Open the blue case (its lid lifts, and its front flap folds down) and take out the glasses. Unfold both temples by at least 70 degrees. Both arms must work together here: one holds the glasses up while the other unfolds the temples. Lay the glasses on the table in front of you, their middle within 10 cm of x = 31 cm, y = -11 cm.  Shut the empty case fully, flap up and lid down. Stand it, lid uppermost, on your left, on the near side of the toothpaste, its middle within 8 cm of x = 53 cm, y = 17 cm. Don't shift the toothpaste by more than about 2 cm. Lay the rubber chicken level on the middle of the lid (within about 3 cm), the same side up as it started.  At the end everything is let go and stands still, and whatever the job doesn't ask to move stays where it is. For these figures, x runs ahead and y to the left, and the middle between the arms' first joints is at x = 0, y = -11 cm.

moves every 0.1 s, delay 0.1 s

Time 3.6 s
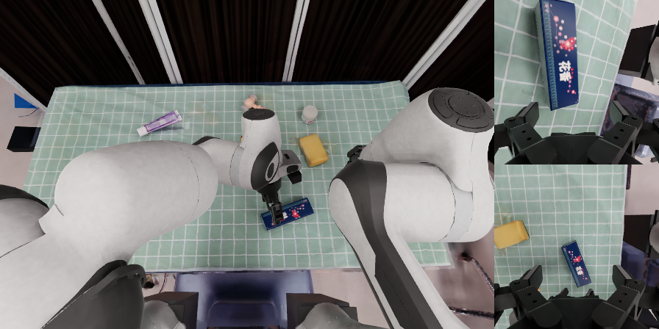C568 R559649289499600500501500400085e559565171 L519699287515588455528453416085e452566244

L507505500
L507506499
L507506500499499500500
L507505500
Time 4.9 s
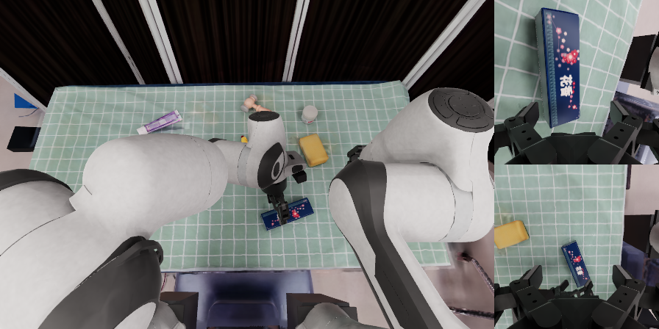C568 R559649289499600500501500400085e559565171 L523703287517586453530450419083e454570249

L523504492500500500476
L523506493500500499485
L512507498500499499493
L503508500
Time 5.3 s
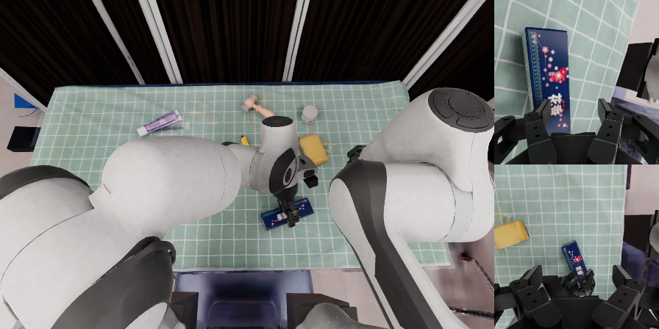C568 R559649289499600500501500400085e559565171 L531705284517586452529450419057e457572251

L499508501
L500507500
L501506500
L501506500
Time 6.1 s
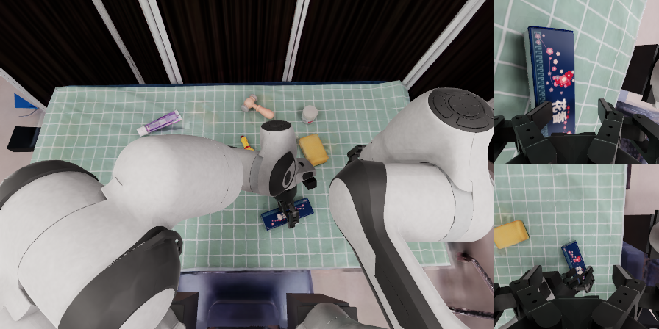C568 R559649289499600500501500400085e559565171 L531709285517586452530449419057e458573253

L499500506
L498500506
L498501506
L497502507
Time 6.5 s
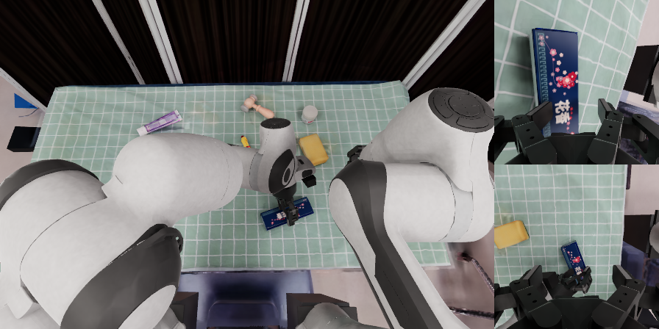C568 R559649289499600500501500400085e559565171 L531708286518586453530450419057e458574254

L498503506
L498503507
L498503507
L497503507
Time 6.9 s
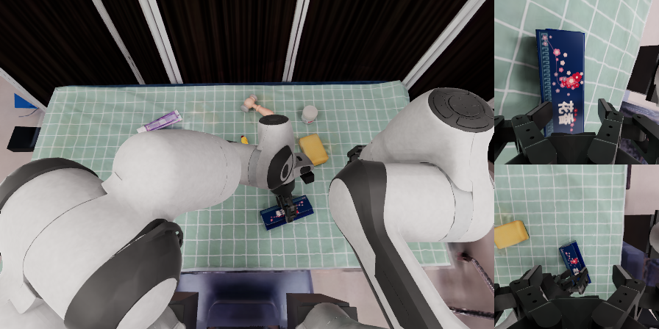C568 R559649289499600500501500400085e559565171 L530709289518586453530450419057e458575255

L497505508
L497507508
L497508509
L497508508
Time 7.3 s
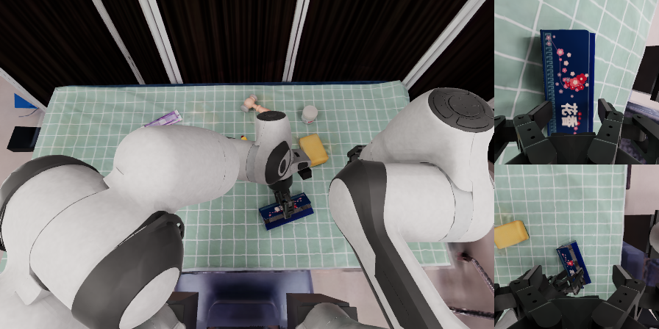C568 R559649289499600500501500400085e559565171 L528710292518586453530450419057e458576257

L496504512
L495500515
L494500518
L494502519
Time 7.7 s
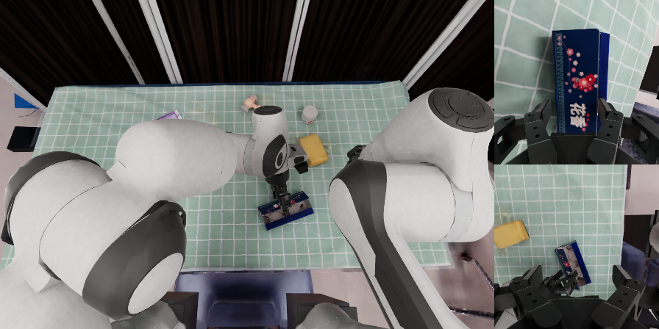C568 R559649289499600500501500400085e559565171 L527711297518586453530450419057e457578259

L495506516
L496507514
L497507510
L498506508
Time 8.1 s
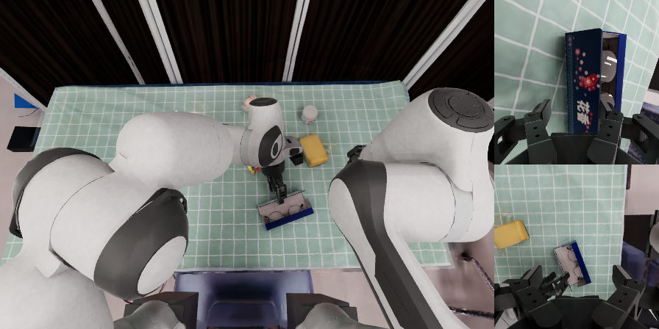C568 R559649289499600500501500400085e559565171 L524713304518586453530450419057e457580262

L500502501
L502497494
L504476492501502500500
L504458494
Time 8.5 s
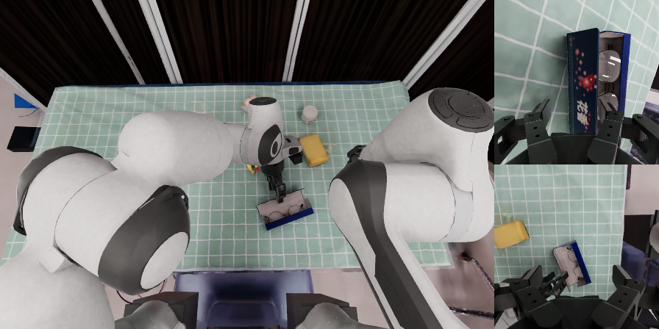C568 R559649289499600500501500400085e559565171 L524713304517586453529450419057e457581262

L503465496503509498500
L502488496505516496500
L504508495505518496500
L505504497506518496500
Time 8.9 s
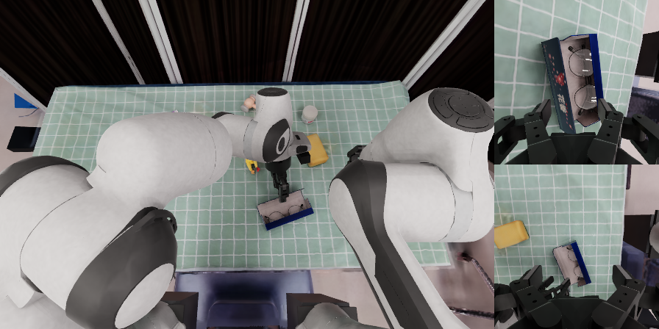C568 R559649289499600500501500400085e559565171 L526702302513588455514453413057e456575256

L505497497506518496500
L505497496506517496500
L505501494506518496500
L504501496506518495500
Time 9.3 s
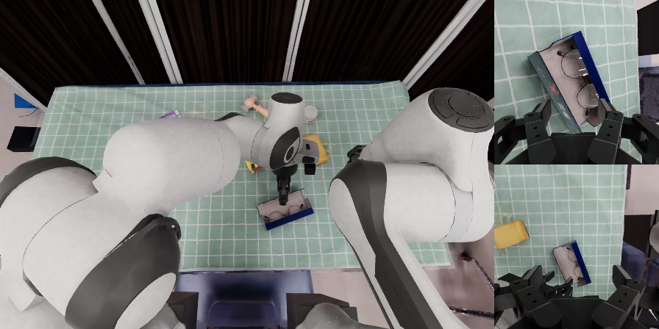C568 R559649289499600500501500400085e559565171 L528702301507591460487461409057e457574255

L504499496506518495500
L504499496506518496500
L505500495506518496500
L506501495506518496500
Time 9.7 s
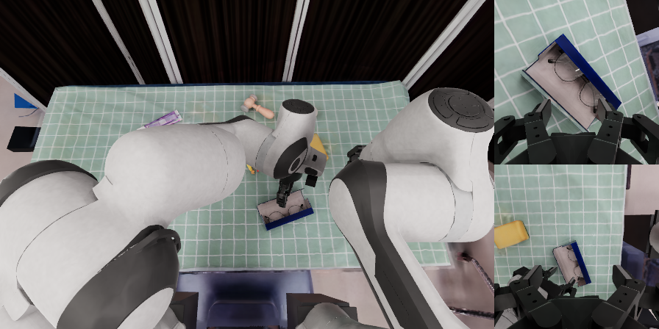C568 R559649289499600500501500400085e559565171 L529702300503594465463469412057e458573253

L505502496506517495500
L505502497506517496500
L505502497506518495500
L506502497506518496500
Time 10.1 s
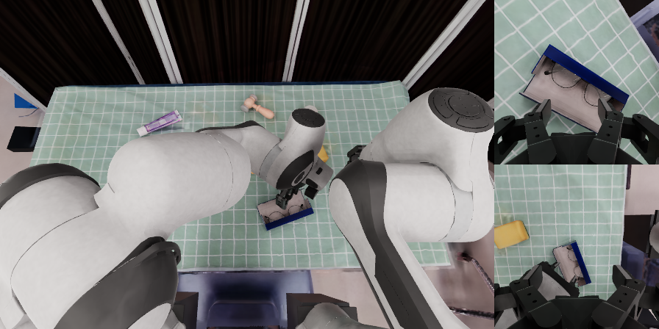C568 R559649289499600500501500400085e559565171 L532702298501597474437480425057e458572251

L505503497506518495500
L505503497506518496500
L506503497506517495500
L506503497506518496500
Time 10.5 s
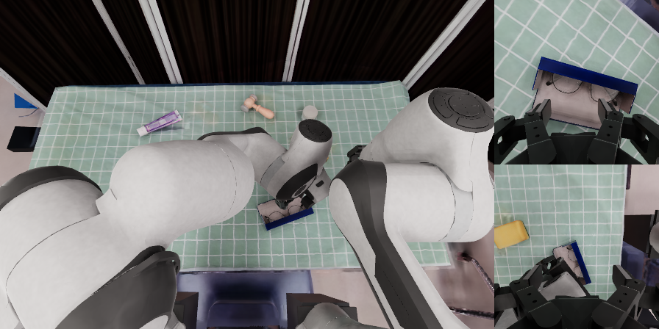C568 R559649289499600500501500400085e559565171 L535703297501598482418490444057e458571250

L503502498504510497500
L502503499504510497500
L504503499505515496500
L504502498503510497500
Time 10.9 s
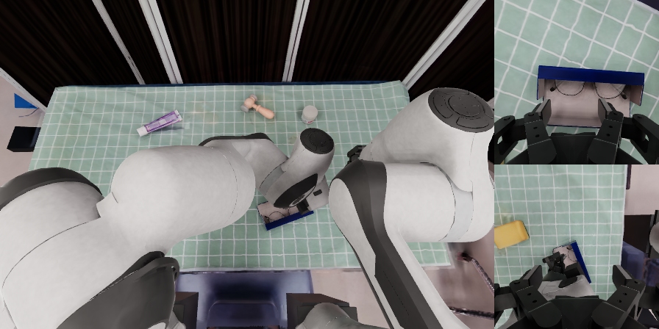C568 R559649289499600500501500400085e559565171 L537704297503599488408498461057e458571249

L502500498
hold
hold
hold
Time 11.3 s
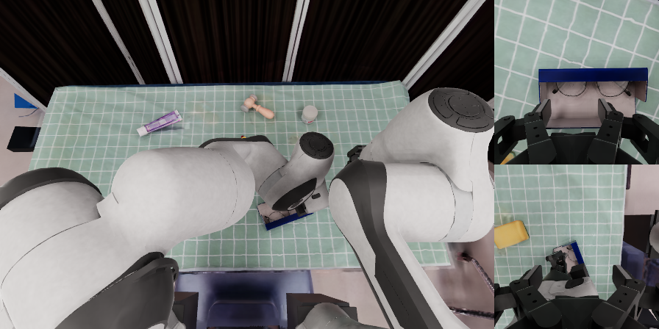C568 R559649289499600500501500400085e559565171 L537705296504599490406500466057e458571249

hold
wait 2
L501505498502500496500
L503510496504500491500
L503514494504500488500
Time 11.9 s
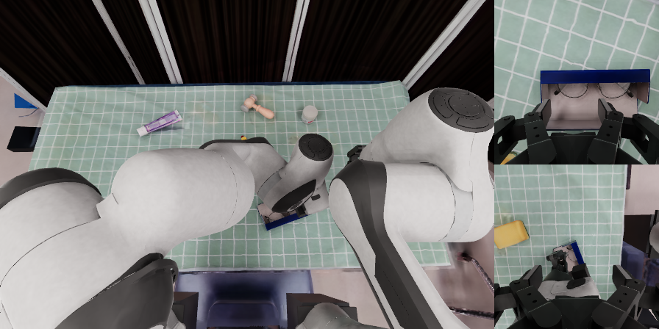C568 R559649289499600500501500400085e559565171 L538705296507599491406504466057e458571249

L502514494504500488500
L502512498502500493500
L502513499
L503513501
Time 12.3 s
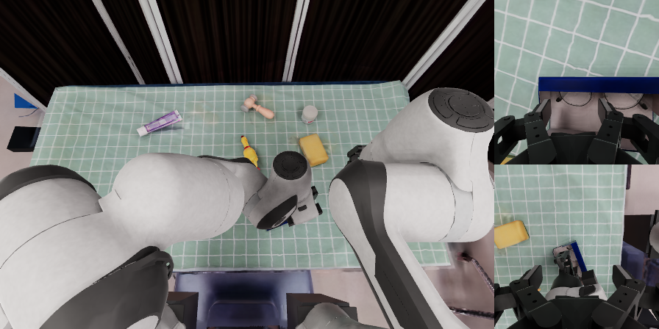C568 R559649289499600500501500400085e559565171 L538711294520598496408517466057e457571250

L503512503
L501511500
L501509500
L501507501
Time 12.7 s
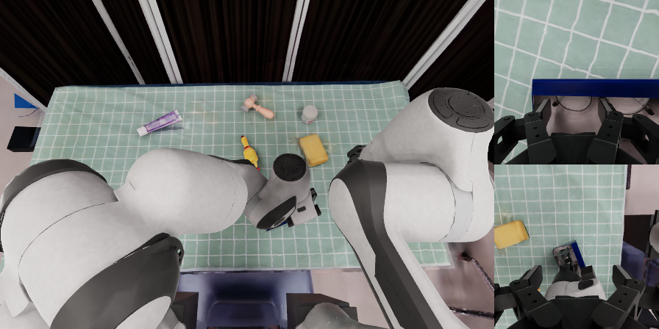C568 R559649289499600500501500400085e559565171 L538715294520598495407517466057e458574253

L501508501
L500506500
L498503500
L497500499
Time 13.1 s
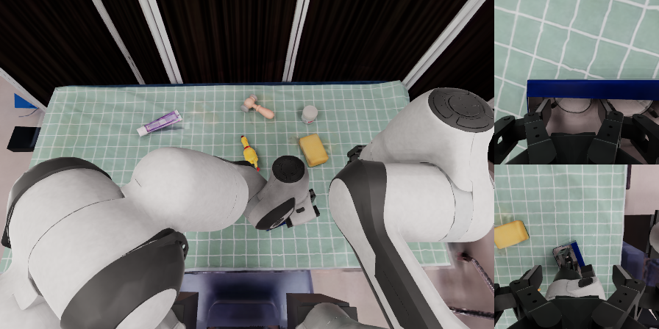C568 R559649289499600500501500400085e559565171 L538717294520598495407517466057e459575254

L495500499
L497501499499500503500
L500503500498500506500
L503503501498500508500
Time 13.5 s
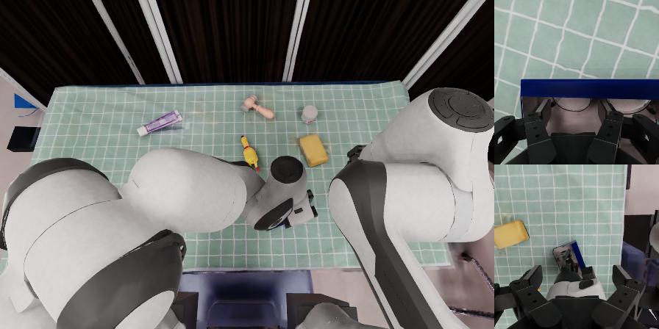C568 R559649289499600500501500400085e559565171 L536717293517598494407514466057e459574254

L504504502498500508500
L501505501498500508500
L500505502498500508500
L502503502499500504460
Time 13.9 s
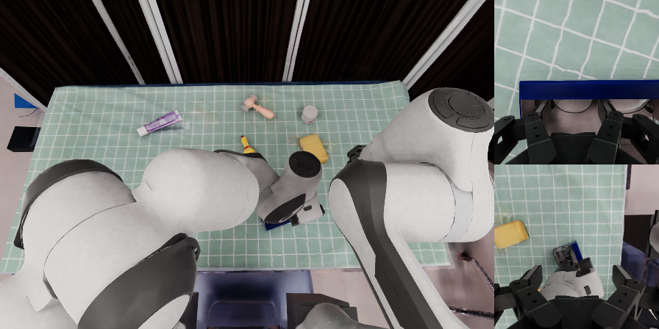C568 R559649289499600500501500400085e559565171 L537718293506599491406503466057e462576254

L502502502499500501460
L500502502500500500460
L499503501500500500460
L500503500500500500460
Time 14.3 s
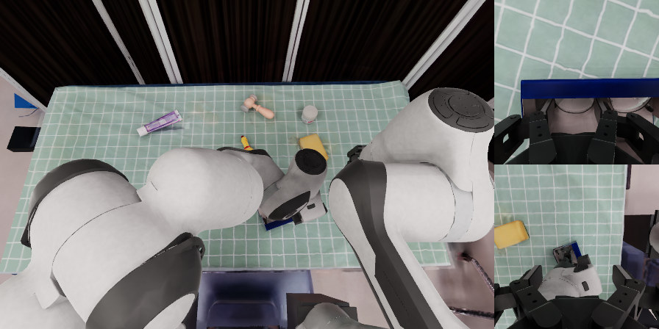C568 R559649289499600500501500400085e559565171 L537718294504599490406500466048e464577254

L500503500500500500460
L500502500
L500502500
L500502500
L500502500
L500502500
L500502500
L500502500
L500502500
L500502500
L500502500
L500502500
L500502500
L500502500
L500502500
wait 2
L500502500
L501500500
L501499500
L501498502
L500497503
L499497507
L498497509
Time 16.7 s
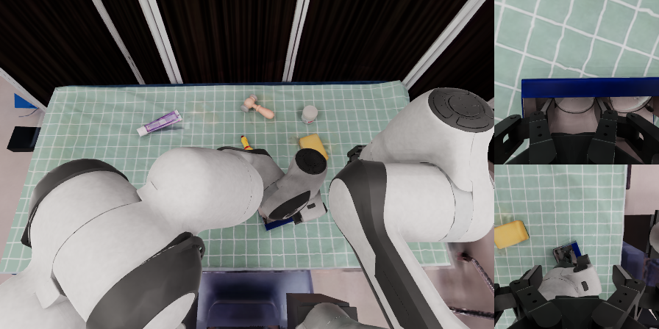C568 R559649289499600500501500400085e559565171 L537718294504599490406500466048e463577254

L498496510
L498496509
L499489505
L500483502
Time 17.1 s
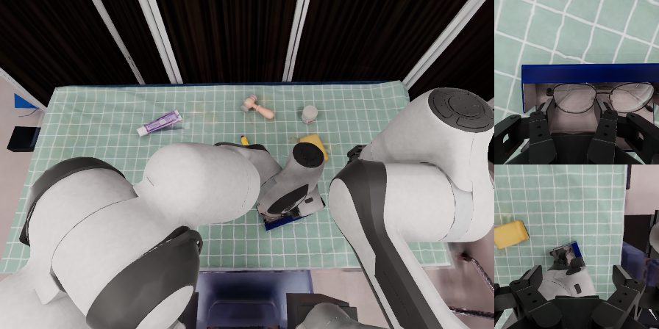C568 R559649289499600500501500400085e559565171 L536718298504599490406500466048e462576254

L501469499
L500461499
L492466501496495496490
L486476504491490491490
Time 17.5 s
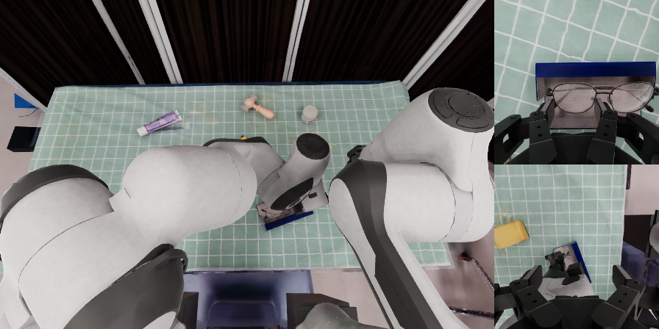C568 R559649289499600500501500400085e559565171 L536707298505599490407501464048e459572250

L481483506489488488490
L482482507490488488490
R486506505501501505460 L486481503491489489490
R473511509501503510460 L485484502491489490490
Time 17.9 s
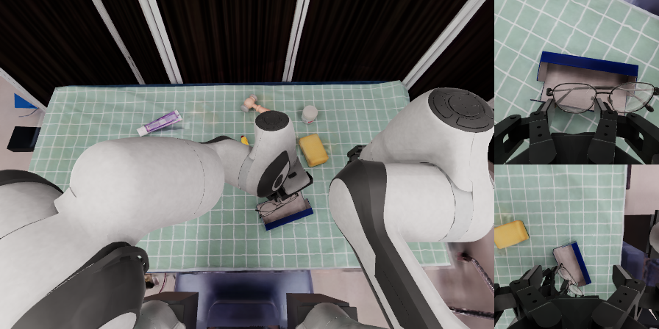C568 R558649289498600500500500400083e559565171 L529700301522595479415508448048e451568248

R477511508501502508460 L489491502494493493490
R479511508501502507460 L488493503494493493490
R474510509502503510460 L488493504493491491490
R477510507501502508460 L487493504495493493490
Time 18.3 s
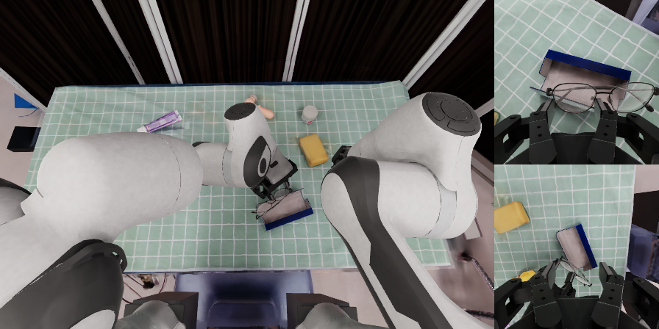C568 R548653292486599502497501400050e561563174 L523697303536589473424511436048e446567247

R478511509500501508460 L484494505494493493490
R474510510501502510464 L488493503492491492490
R478509509501502508473 L489495505495493492490
R479512508501502507482 L484496506495493492490
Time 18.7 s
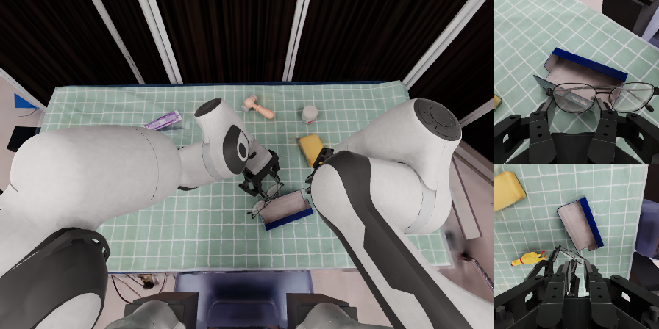C568 R538658296473596503494502400013e564561179 L516696306549582470434512426048e441566248

R474510509501503510491 L488495505493490491490
R477510508501502508500 L489495504494493492490
R478512509501502508500 L484497507494493493490
R474510510502502510500 L488495506493491492490
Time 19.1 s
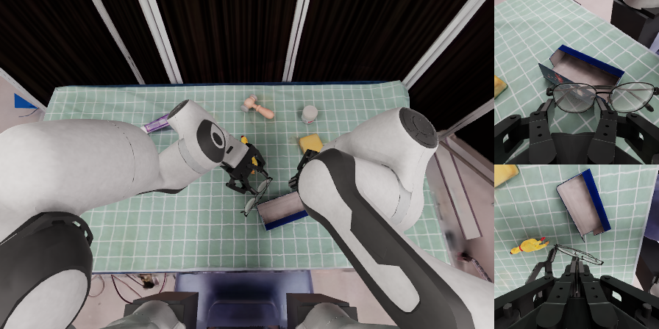C568 R529662298463593505490502401002e565559185 L510695308560574470445512418048e437567249

R477509508502501508499 L490495506495493493490
R478513508501502507499 L485496506495493492490
R474510509501503511499 L487495507493491491490
R479510507501502509499 L488495507495493492490
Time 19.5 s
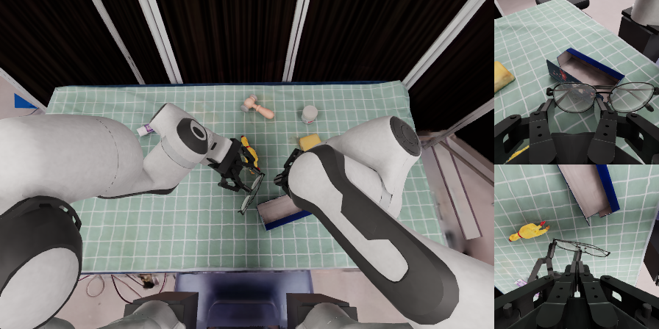C568 R521665301454589508487502401002e566558191 L505695310569566471454509412048e433567251

R479514507501502507499 L485496507494493492490
R475513508502502510499 L487494508492490492490
R478512506502502508499 L489495506495493493490
R482516506501502507499 L486496506496494493490
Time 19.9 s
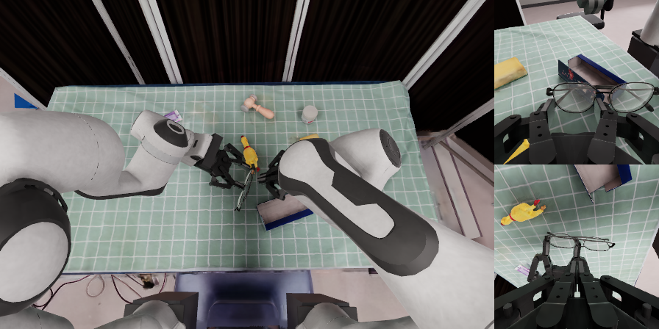C568 R510671304441580511484501401002e566557200 L498694313581553476469504405048e428569253

R481509505501502508499 L491495506495493493490
R479512505502502509499 L488495508495492492490
R489511504501501504499 L491497504497496495490
R491505504501501504499 L500496502
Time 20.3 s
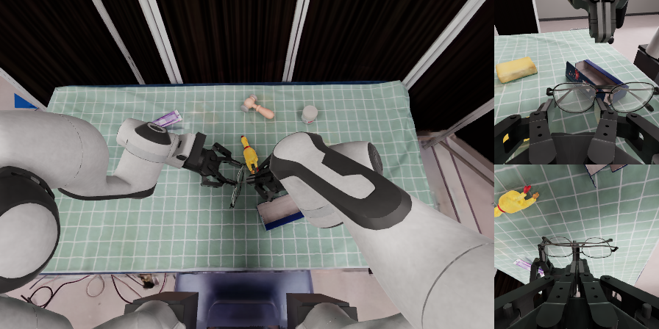C568 R502676305434574513481501402002e563556209 L492694315588544480478500402048e423571255

R491504503501501504499 L505496501
R489508502501501504499 L503496501
R491508502 L500497501
R493504504500501502499 L500497501
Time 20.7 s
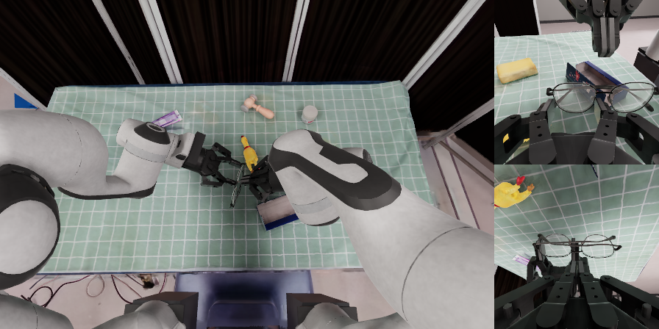C568 R499678305431571515480500402002e561556213 L493693315588544480478499402048e423572256

R494503503500501503499 L501497500
R493505502501500503499 L501498500
R494506502501500503499
R494504502
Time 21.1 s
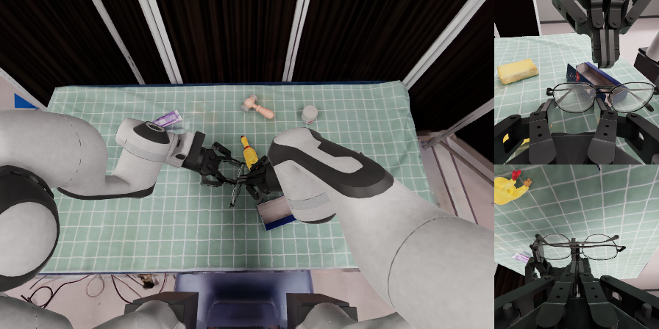C568 R496680306428568516479500402002e559556216 L493693315588543480478499402048e423571255

R497502501
hold
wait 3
R498502501499502500499
R495505502498503499499
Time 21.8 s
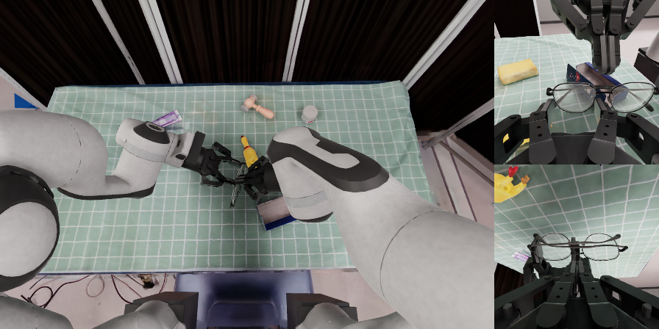C568 R495681306428567516478500402002e558556217 L493693315588543480478500402048e423571255

R493508503497503498499
R492508504497503498499
R498508503
R502509500
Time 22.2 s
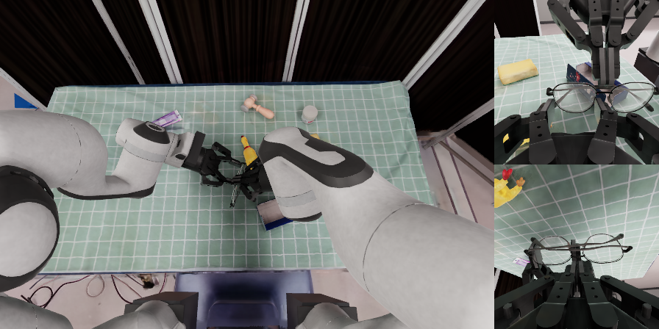C568 R493683307430569517474497403002e555557220 L493693315588543480478500402048e423571255

R504508498
R503506499
R504505499
R505506499
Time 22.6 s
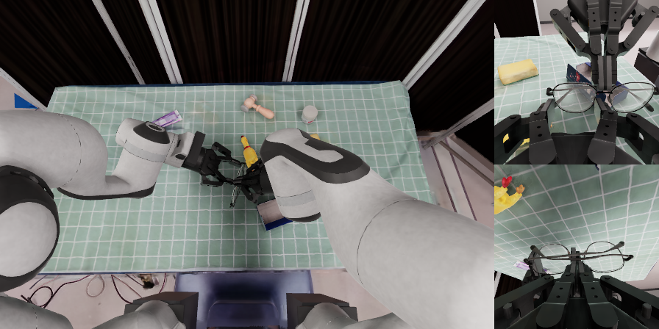C568 R494686307430569517474497404002e554557221 L493693315588543480478500402048e423571255

R508507498
R509506498
R514507496
R517508494
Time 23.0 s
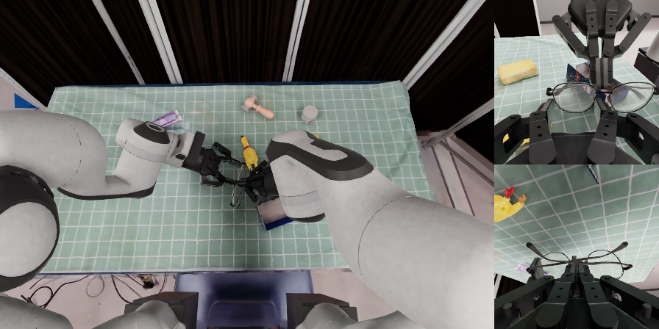C568 R497688306430569517474497404002e554557222 L493693315588543480478500402048e423571255

R519507494
R518505494
R514502495500499500540
R510502495500499500540
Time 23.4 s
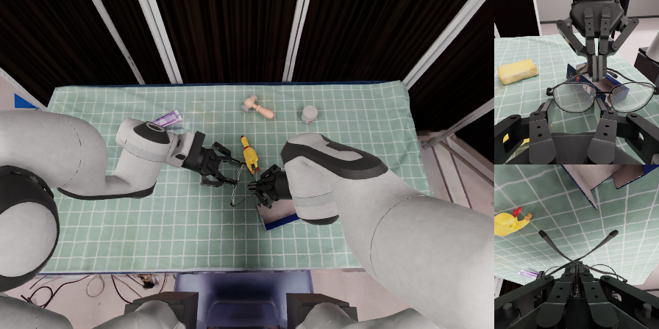C568 R505691304430569517474497404003e556557222 L493693315588543480478500402048e423571255

R504502498500500500540
R501503499500500500540
R499504500500500500540
R499505500500500500540
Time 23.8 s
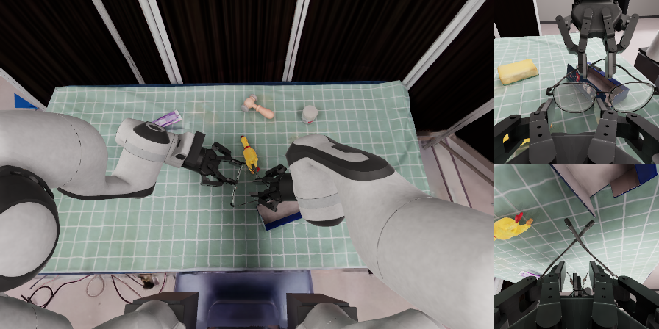C568 R506691304430569517474497404035e557557222 L493693315588543480478500402048e423571255

R499505500500500500540
R500505500500500500537
R504506499500499500529
R507506498500499500520
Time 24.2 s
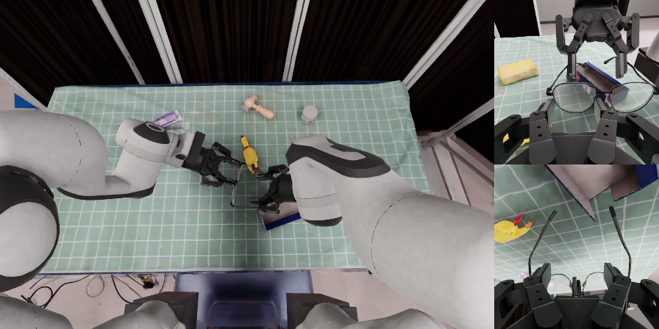C568 R507693303430569517474497404069e556557223 L493693315588543480478500402048e423571255

R511506497499500501512
R513505496
R514506495
R514506496
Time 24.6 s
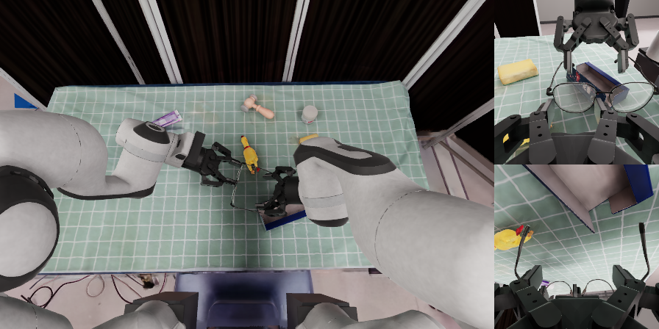C568 R511695302430569517474496404085e556558224 L493693315588543480478500402048e423571255

R518494494
R522483493
R525473492
R524474492
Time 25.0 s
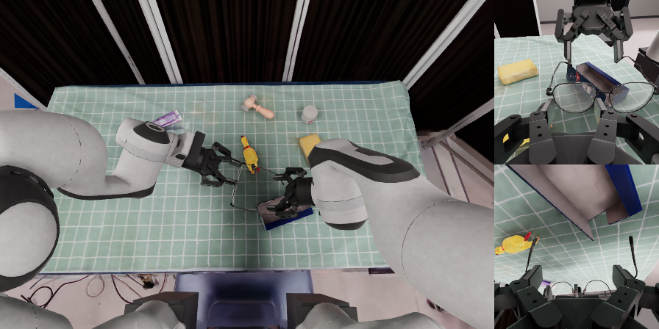C568 R519692301430569517474497404085e560557219 L493693315588543480478500402048e423571255

R513488494
R504497498
R498503499
hold
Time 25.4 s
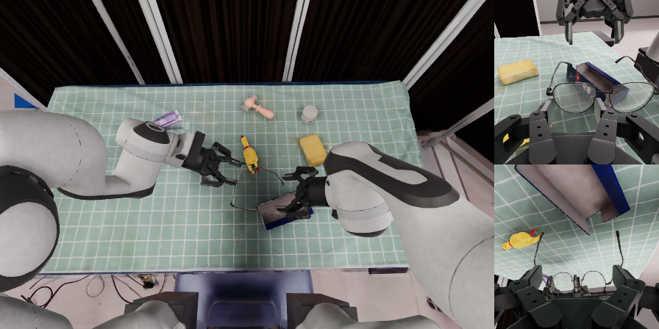C568 R523687299429569516474496404085e565556211 L493693315588543480478500402048e423571255

hold
hold
hold
R515498498500499495500
R530494497499497491500
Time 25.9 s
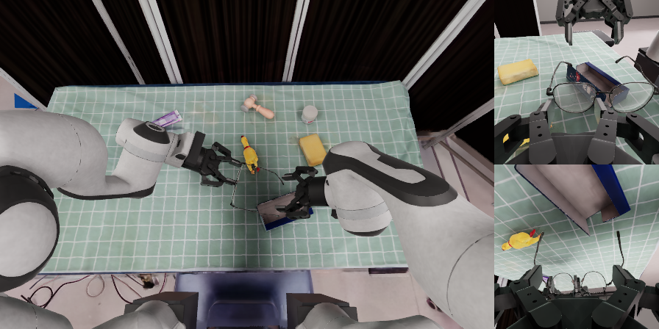C568 R524687299430570516474497403085e565556210 L493693315588543480478500402048e423571255

R527492496499498493500
R525491496499498494500 L500502497500507500490
R528496494499497492500 L499504493500513500490
R526494497499498493500 L499504496500512499490
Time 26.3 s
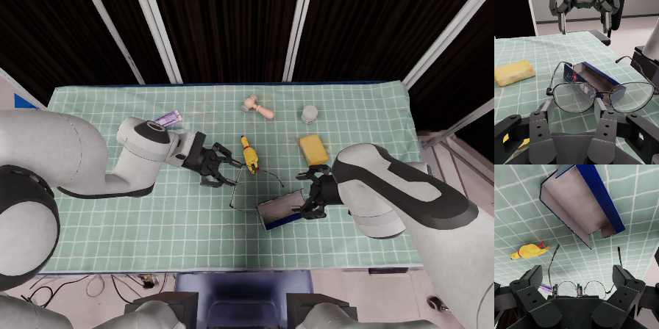C568 R536685298438577514477499403085e567556204 L493693314586544475472500404048e423572256

R525491496499498494500 L498505497500511499490
R528494495498497491500 L498504493500514499490
R526494496498498493500 L499503495500512500490
R526491496499497494500 L499504498500511499490
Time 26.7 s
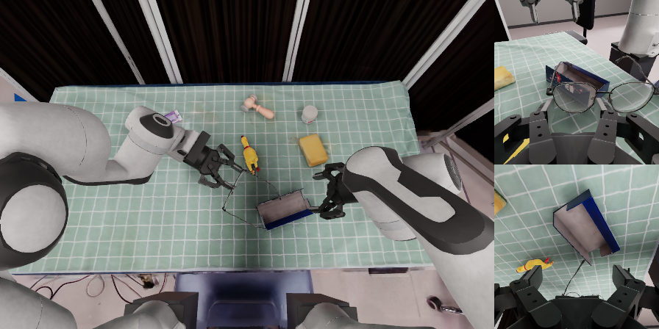C568 R547683298447584511480500402085e567557199 L492694312581543460456501410048e422576261

R529493495499496492500 L498505493500514499490
R526494497499498492500 L499504495499512499490
R525492496498498493500 L499505498499511500490
R529494496498497491500 L497504494500514499490
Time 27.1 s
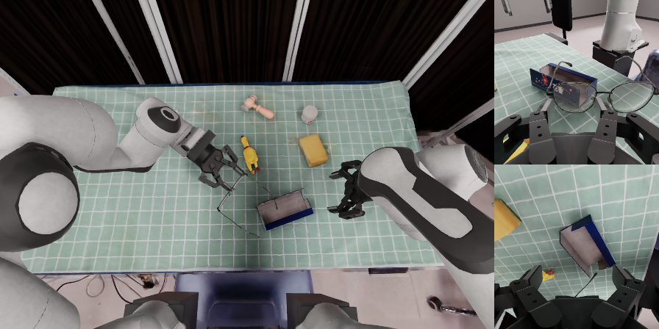C568 R558680297455589508484501401085e566557195 L492696310574542447441501419048e422580266

R526494497499498493500 L498504495500512499490
R526492496499498494500 L499505497500511499490
R528494495499497492500 L497505493500514500490
R526494496499498493500 L498503495500512500490
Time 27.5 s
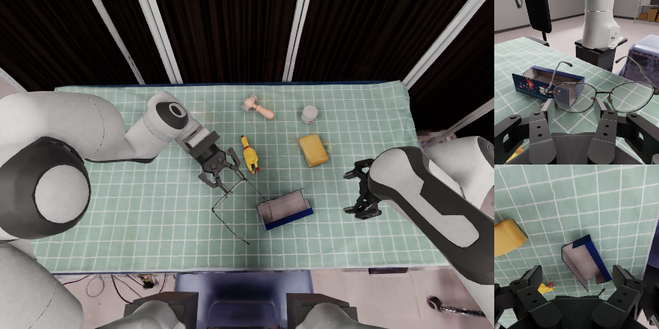C568 R569678296464593506488502401085e565557194 L491697307564541435428502431048e423584270

R525493496499498493500 L500505499500511500490
R529493495498497491500 L497506495500514499490
R527493497498498492500 L497505496499512499490
R526492496499498493500 L500505499500511499490
